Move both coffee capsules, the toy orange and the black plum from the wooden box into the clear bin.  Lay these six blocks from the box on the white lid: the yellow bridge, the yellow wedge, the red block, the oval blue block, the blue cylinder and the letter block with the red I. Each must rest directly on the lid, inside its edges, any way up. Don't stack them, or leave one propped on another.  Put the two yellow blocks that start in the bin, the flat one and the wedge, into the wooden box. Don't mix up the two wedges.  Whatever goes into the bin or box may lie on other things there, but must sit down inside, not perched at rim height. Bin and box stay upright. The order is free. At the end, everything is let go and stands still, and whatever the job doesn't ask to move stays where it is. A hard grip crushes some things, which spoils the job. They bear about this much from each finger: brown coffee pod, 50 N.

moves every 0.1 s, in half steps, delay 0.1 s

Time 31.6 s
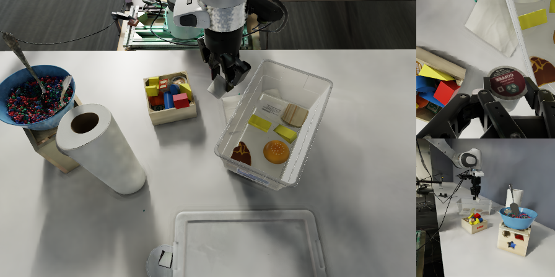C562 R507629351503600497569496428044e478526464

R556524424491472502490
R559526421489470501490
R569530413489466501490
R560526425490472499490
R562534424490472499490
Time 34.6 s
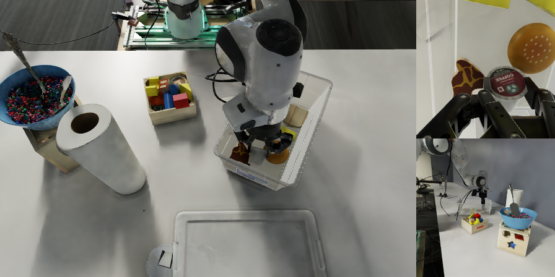C562 R529662324505599491593492463044e477545425

R507506496496500499520
R505498497498500499513
R502492499
R502490501
R502490501
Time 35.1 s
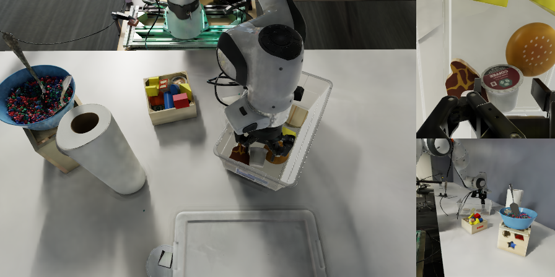C562 R530664323506599490593491463064e477545424

R500490500
R500492500
R499492502
R499496502
hold
R499500504
R499502504
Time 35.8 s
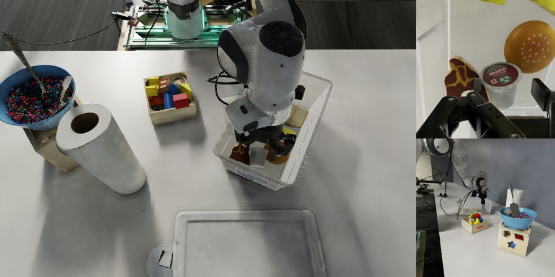C562 R530663323505599489593491463064e478545424

R499502504
R499502504
R499502504
R499502504
R499502504
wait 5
R501476502
R498452506
R492420508
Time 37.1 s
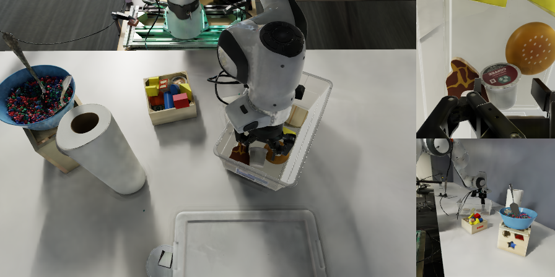C562 R530662323505599490593492463064e477544426

R485392510500498500500
R456382525500492500500
R429384541501486498500
R411410553502484499500
R403436561502484501500
